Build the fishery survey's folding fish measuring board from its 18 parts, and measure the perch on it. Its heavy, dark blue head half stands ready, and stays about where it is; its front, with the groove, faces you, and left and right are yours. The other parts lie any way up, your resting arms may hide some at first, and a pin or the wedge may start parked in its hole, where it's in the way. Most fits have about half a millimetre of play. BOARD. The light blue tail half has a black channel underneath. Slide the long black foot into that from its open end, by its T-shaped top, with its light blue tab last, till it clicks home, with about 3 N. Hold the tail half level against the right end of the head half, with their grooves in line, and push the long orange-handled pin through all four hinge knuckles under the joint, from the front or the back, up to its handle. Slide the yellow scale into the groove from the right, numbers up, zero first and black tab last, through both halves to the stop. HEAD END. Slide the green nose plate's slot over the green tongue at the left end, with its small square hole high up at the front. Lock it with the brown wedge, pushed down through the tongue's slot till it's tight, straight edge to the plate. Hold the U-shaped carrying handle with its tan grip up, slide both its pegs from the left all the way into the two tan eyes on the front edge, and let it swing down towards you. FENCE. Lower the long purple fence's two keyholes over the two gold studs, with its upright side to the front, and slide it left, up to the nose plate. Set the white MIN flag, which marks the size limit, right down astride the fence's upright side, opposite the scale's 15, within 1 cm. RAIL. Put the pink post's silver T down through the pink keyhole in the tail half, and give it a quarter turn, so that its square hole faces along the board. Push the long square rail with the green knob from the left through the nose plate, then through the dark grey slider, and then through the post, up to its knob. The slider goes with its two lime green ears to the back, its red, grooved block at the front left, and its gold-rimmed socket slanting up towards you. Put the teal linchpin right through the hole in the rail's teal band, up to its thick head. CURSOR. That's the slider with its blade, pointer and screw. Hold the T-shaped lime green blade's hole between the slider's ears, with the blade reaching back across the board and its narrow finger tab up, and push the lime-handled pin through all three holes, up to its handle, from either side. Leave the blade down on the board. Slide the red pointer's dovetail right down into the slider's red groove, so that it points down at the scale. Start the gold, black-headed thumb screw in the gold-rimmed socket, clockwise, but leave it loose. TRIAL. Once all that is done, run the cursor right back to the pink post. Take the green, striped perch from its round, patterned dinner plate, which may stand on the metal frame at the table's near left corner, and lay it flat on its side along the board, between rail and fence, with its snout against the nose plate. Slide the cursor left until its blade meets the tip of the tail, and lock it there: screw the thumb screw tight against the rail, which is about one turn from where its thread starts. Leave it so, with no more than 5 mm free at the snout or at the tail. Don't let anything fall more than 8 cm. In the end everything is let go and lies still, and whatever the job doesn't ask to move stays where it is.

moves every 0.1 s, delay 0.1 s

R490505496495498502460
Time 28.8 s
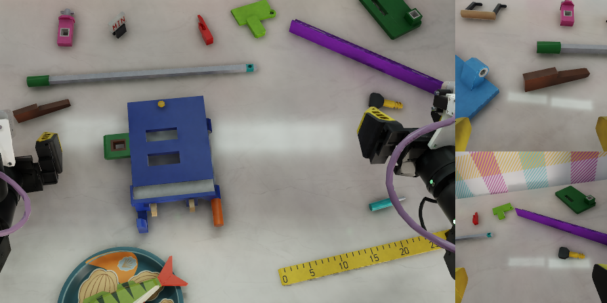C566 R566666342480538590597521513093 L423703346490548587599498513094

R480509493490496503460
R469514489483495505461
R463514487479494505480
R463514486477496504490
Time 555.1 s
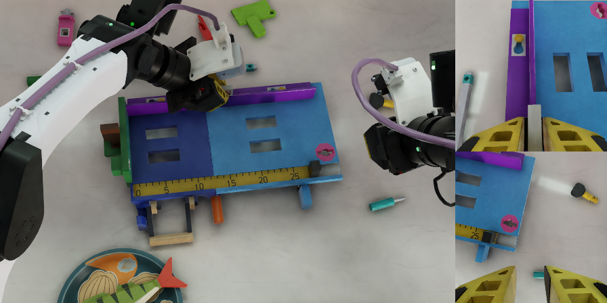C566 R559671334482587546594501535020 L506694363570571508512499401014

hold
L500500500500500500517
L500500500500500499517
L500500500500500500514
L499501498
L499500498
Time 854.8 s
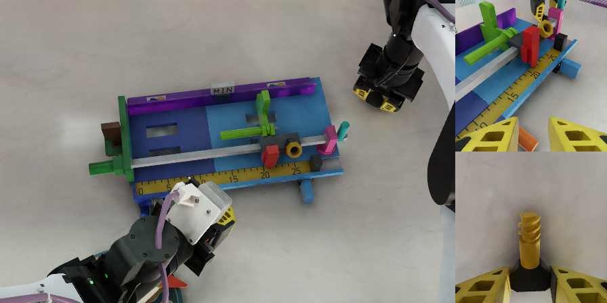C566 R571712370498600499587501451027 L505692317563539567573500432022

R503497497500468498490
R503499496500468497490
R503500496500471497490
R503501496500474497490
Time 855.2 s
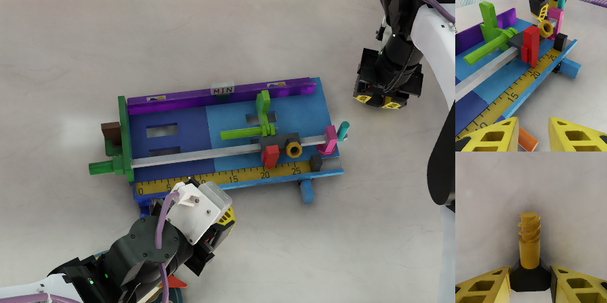C566 R571712370498600498597501476027 L505692317563539567573500432022

R504498499501481497490
R505496501501488497490
R505496502502492497490
R505496502502495497490
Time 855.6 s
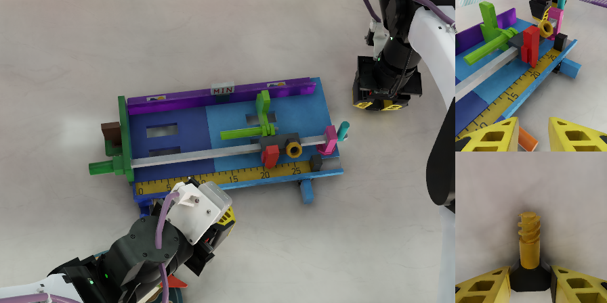C566 R571713369498600497600501492027 L505692317563539567573500432022

R505496502502496497490
R505496502502497497490
R504496502502497498490
R503496501
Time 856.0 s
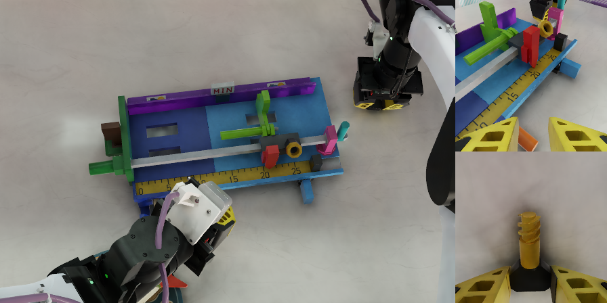C566 R572713369500600497600500495027 L505692317563539567573500432022

R502496501
R502496501
R502496501
R501496501
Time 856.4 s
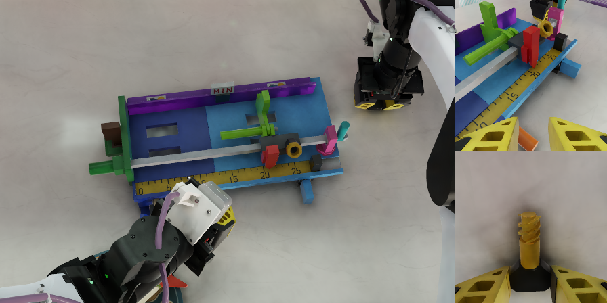C566 R572713369500600497600500497027 L505692317563539567573500432022

R501496501
R501496501
R501496501
R501496501
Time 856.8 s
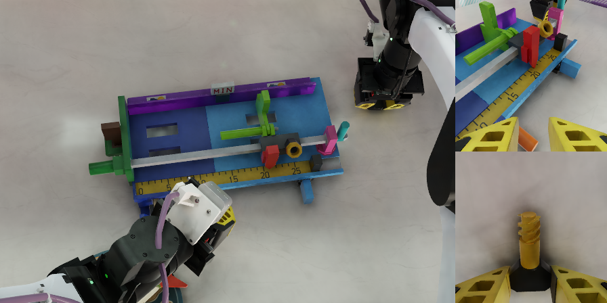C566 R572713369501600498600499497027 L505692317563539567573500432022

R500496500
R500496500
R500496500
R500496501
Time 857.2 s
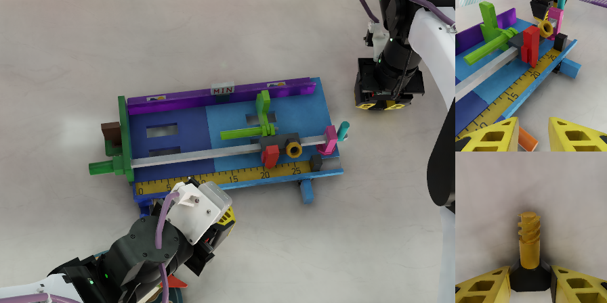C566 R572713369501600498600499497027 L505692317563539567573500432022

R500497501
R500497501
R500498501
R500498501
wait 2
R499500500
R499502501
R499502500500500500517
R499502500500500500517
R500502500500500500515
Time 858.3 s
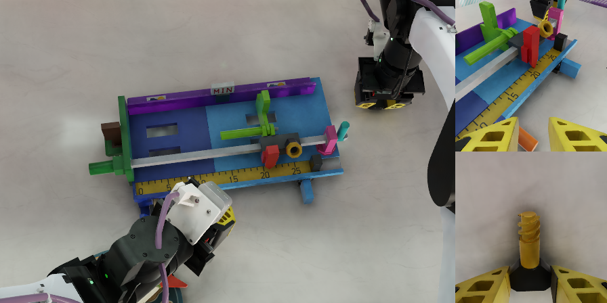C566 R572712369501600498600499497035 L505692317563539567573500432022

hold
hold
hold
hold
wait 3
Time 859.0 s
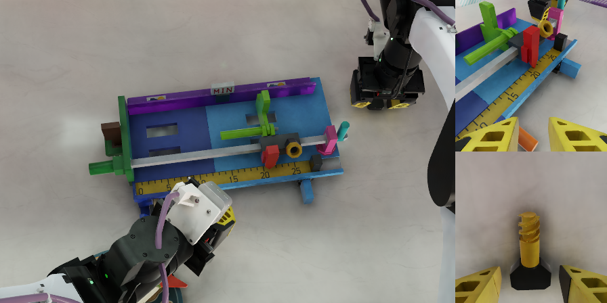C566 R572712370501600498600499497043 L505692317563539567573500432022

R500498500504500500500
R500494500508500500500
R500493502516500500500
R500493508523500499500
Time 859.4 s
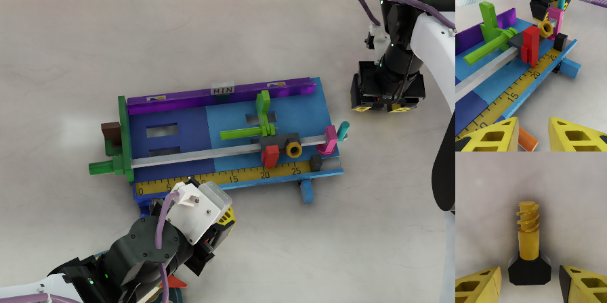C566 R572712367501600501600499497043 L505692317563539567573500432022

R500495514528500499500
R499495522531500499500
R499494527533500499500
R499493528534500498500
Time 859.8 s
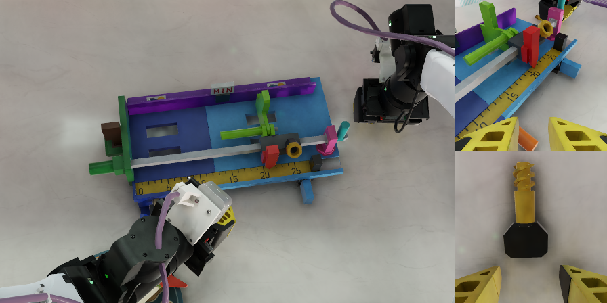C566 R573712363501598520600500497043 L505692317563539567573500432022

R498491529535500498500
R498490529535500498500
R497491528535500498500
R497491527535500498500
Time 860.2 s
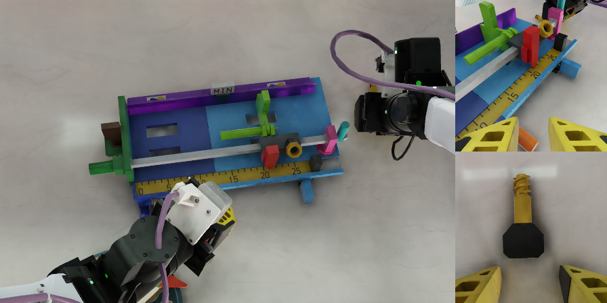C566 R573712364501589546600500497043 L505692317563539567573500432022

R497491525535500499500
R497492523534500499500
R497492520533500498500
R496492517532500498500
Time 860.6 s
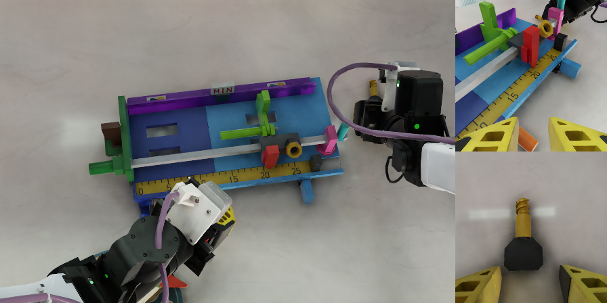C566 R573712367502571570600501496043 L505692317563539567573500432022

R496493517530500498500
R496493518528500499500
R497493515520499499500
R497494511514499499500
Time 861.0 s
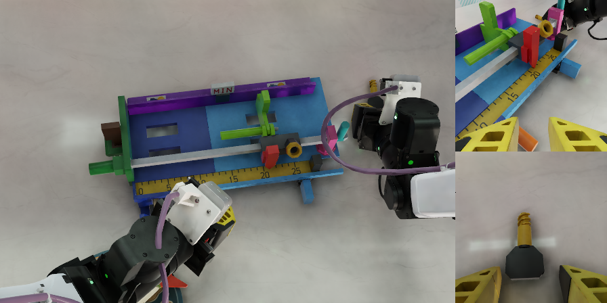C566 R573712368503553585600501496043 L505692317563539567573500432022

R496495509509499499500
R497498508506499499500
R497503505504499499500
R497505504503499498500
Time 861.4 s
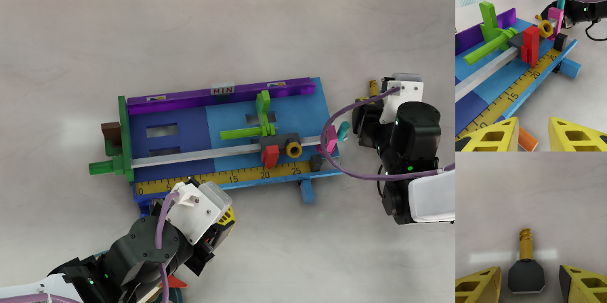C566 R573709370502546589600502496043 L505692317563539567573500432022

R497504504
R497500503
R499496503
R500496503
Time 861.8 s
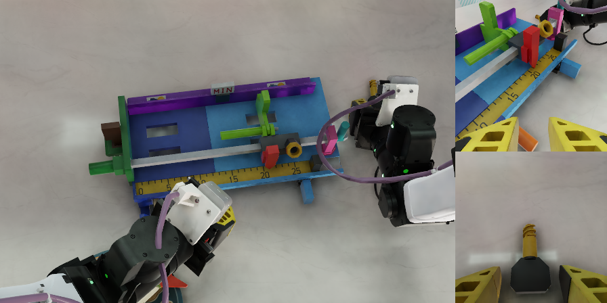C566 R572711370502545589600501497043 L505692317563539567573500432022

R501499501
hold
hold
hold
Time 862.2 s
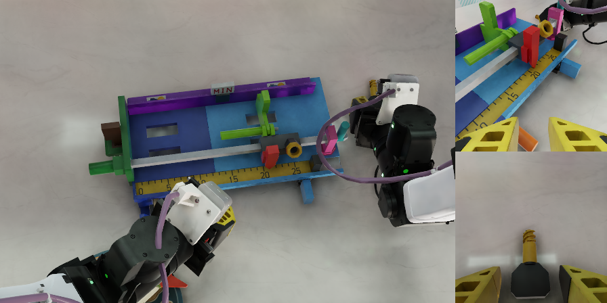C566 R572710371502543590600500497043 L505692317563539567573500432022

R500503501
R500504501
R500505502
R500503503
R500501503
R500501502
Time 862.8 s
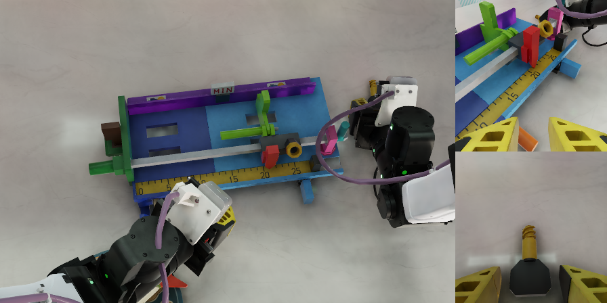C566 R572711371502543590600500497043 L505692317563539567573500432022

R500501502
R500501502
R500501502
R500501502
hold
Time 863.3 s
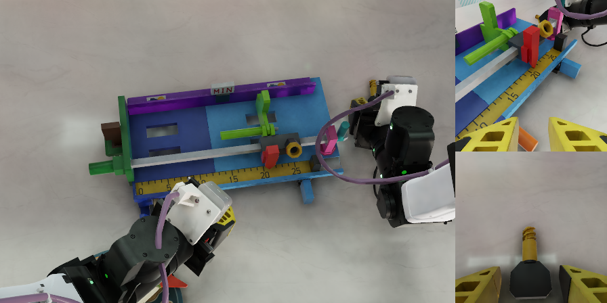C566 R572711371502543590600500497043 L505692317563539567573500432022

hold
hold
R500502499
R500502499
R500502499
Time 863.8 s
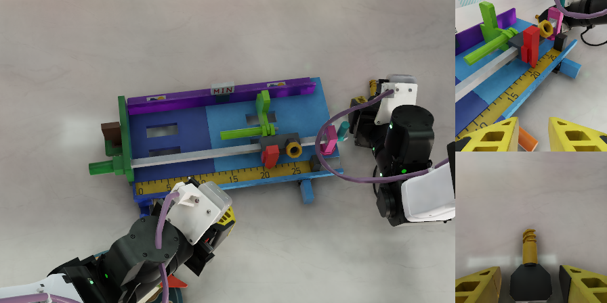C566 R572711372502543590600500497043 L505692317563539567573500432022

hold
R500501499499500501460
R500501499499500501460
R500501499499500501474
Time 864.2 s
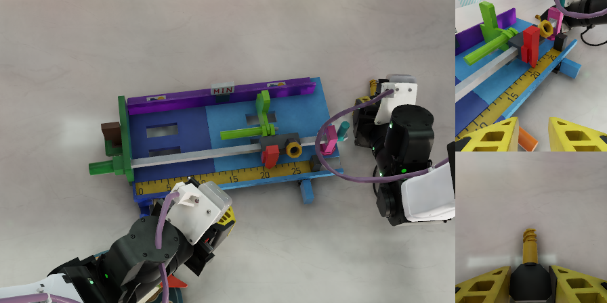C566 R572711372502543590600500497027 L505692317563539567573500432022

R500501499499500501474
R500501499499500501474
hold
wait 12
R500491499
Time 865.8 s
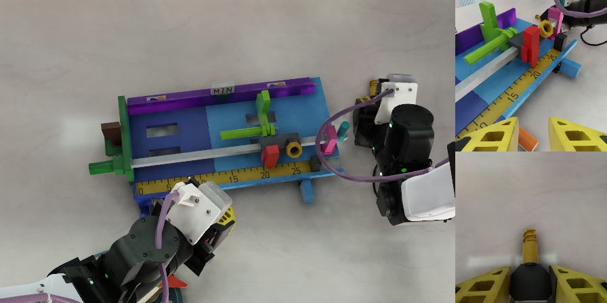C566 R572711372502543590600501497027 L505692317563539567573500432022

R500482498
R500467499
R500453501
R500457505506500500490
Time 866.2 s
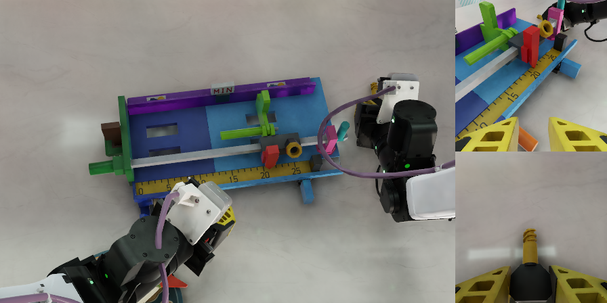C566 R572709370503549587600500497027 L505692317563539567573500432022

R500467508507500500490
R500481509506500500490
R499485508506500500490
R499481510508500500490
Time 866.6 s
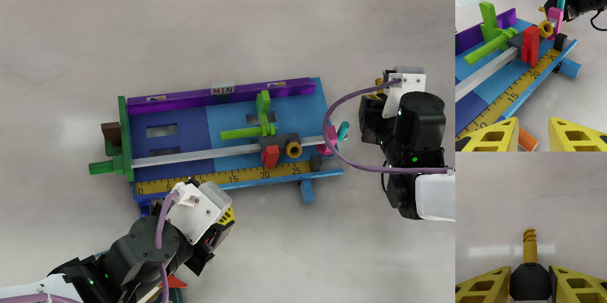C566 R573705368503551586600500497027 L505692317563539567573500432022

R499478512510500500490
R499478512510500500490
R499479511509500500490
R499481510508500500490
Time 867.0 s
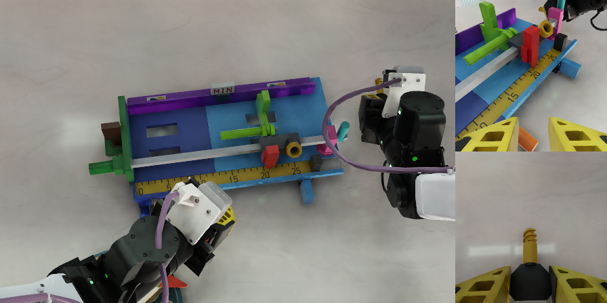C566 R573704369503550587600500497027 L505692317563539567573500432022

R499485507507500500490
R499489504505500500490
R500493502
R500497500
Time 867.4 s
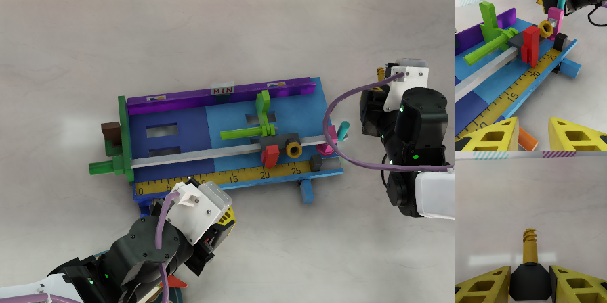C566 R572700371502545590600501497027 L505692317563539567573500432022

hold
hold
R500502498
R500503498
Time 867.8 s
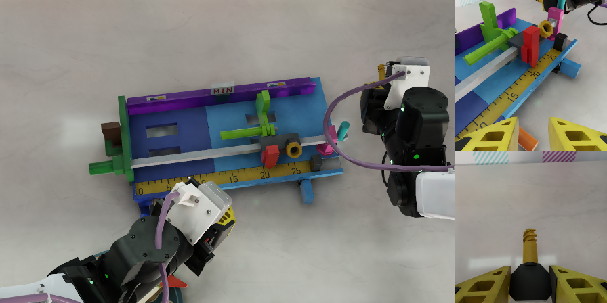C566 R572699372502543590600501497027 L505692317563539567573500432022

R500503498
R500503498
R500503498
R500503498
R500503498
R500492498496499499490
R500481497493498499490
R495463492488496497490
R490452490485493496490
R484451479479492493490
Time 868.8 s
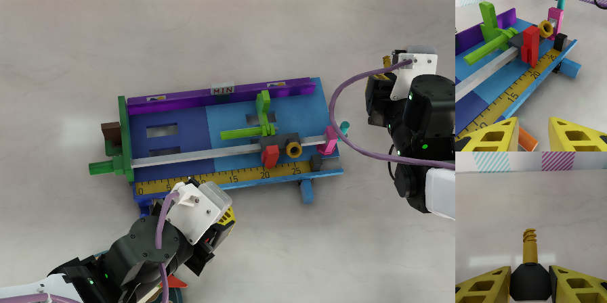C566 R572688371502544590600500497027 L505692317563539567573500432022

R479461468474491492490
R473475455468490490490
R472484447466491488490
R472490440466492485490
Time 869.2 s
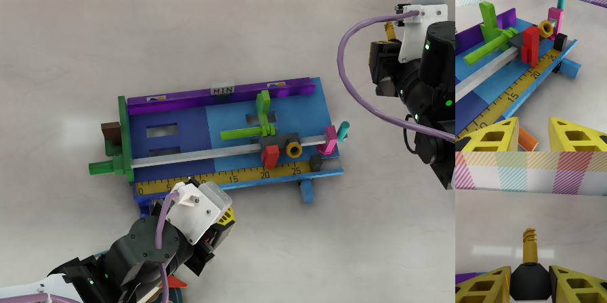C566 R564664367497553585600495507027 L505692317563539567573500432022

R473491436467493484490
R478497437470494483490
R484501442473495483490
R489505445476497483490
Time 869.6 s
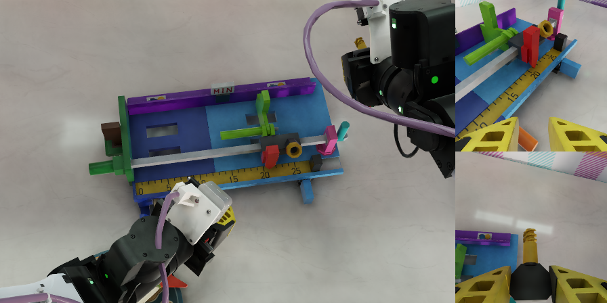C566 R551654353494569572597487521027 L505692317563539567573500432022

R499508458481499486490
R497510461482499485490
R494512460482499484490
R488510460483497483490
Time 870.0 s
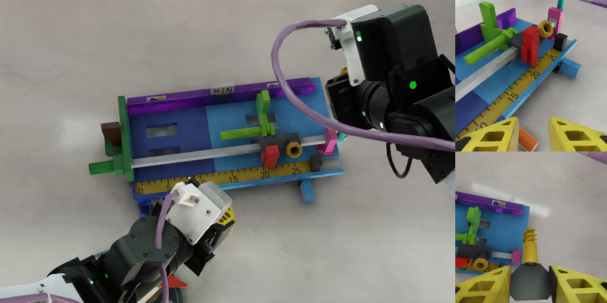C566 R545652342498578562593479529027 L505692317563539567573500432022

R487519460482496481490
R491530461481496478490
R497531467483498479490
R500536472484498478490
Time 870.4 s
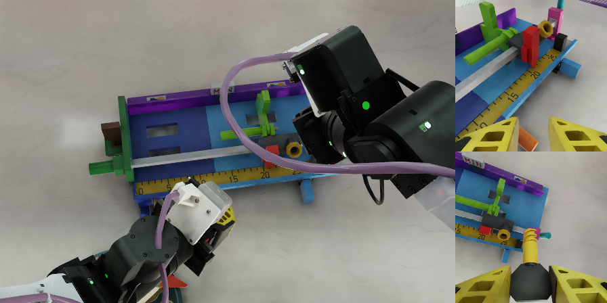C566 R536653331502584554587472541027 L505692317563539567573500432022

R502540476486497478490
R503539480488497479490
R507546483488496479490
R511546487489497479490
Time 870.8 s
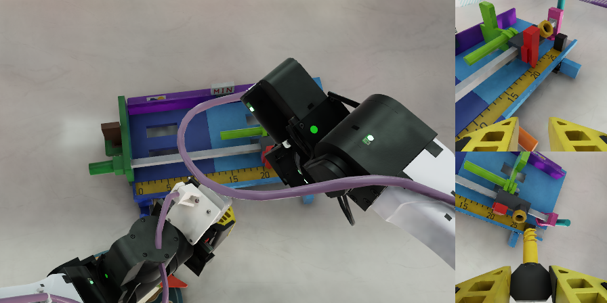C566 R532661325509588547580465549027 L505692317563539567573500432022

R512544491490497480490
R510536500493498484490
R508529506495499488490
R508524508496499490490
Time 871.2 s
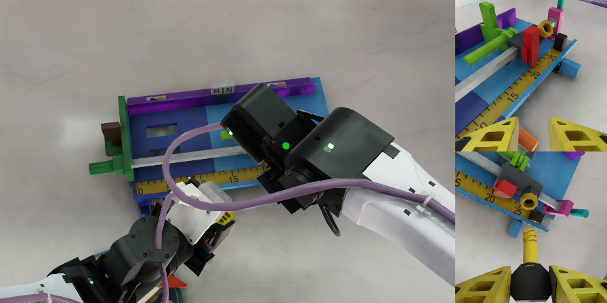C566 R532671323518589542575460553027 L505692317563539567573500432022

R510522508496500490490
R511522506496500490490
R512521506495501490490
R513521506495501490490
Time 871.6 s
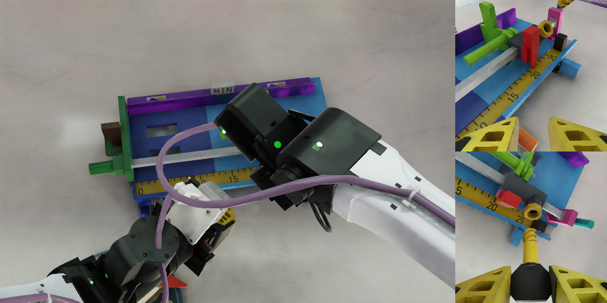C566 R530673325517588544574459554027 L505692317563539567573500432022

R513521506495501490490
R513521505495501490490
R513519503495501491490
R514518501495501490490
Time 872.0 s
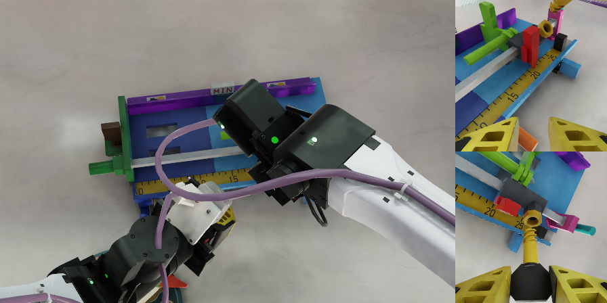C566 R530675327517588544573459554027 L505692317563539567573500432022

R514517499495501490490
R515517499494501490490
R515517498494501490490
R515516498494501490490
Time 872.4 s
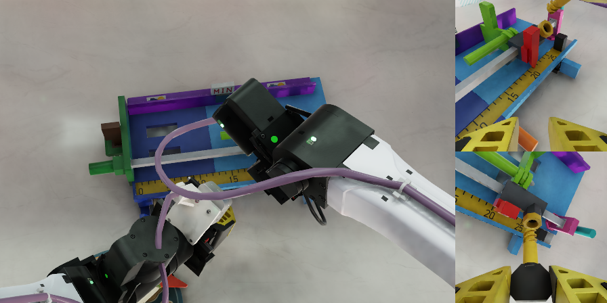C566 R530675328517588544573459554027 L505692317563539567573500432022

R513514497495501491490
R510508496496501494490
R507503496497501496490
R506501496498501497490
